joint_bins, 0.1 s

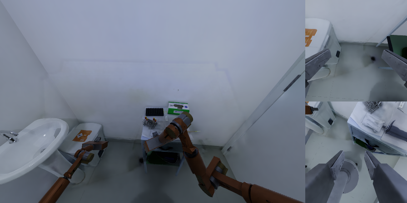R joints 147 -110 -108 -105 -1 126 18, 457 -23 176, 35 16 -92, 42 -91 0, 32. L joints 71 99 -94 -83 10 44 -15, 638 447 -110, 70 -2 -72, -2 -100 1, 84. Base. Camera 161 -1 714, 79 0 -61, 0 -100 0

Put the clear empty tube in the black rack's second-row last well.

128 128 128 128 128 128 128 97 128 128 128 128 128 128 128 255 132 128 128
